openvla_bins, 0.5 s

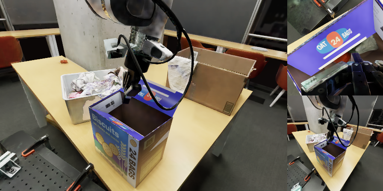R -60 16 509, -31 86 41, -29 -49 82, 0. Camera 549, 6 -85 -52

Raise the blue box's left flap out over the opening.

132 131 132 136 64 94 1
